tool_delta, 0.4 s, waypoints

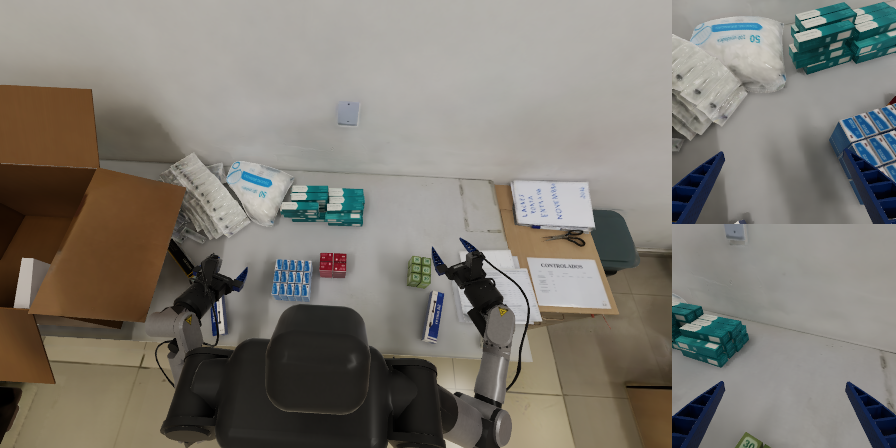R 399 970 387, -30 25 92, 95 -1 32, 102. L -341 998 322, 27 57 77, 94 0 -33, 102. Camera 1223, 1 90 44, 100 -1 0

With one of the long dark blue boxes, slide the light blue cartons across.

L487498486501492495495
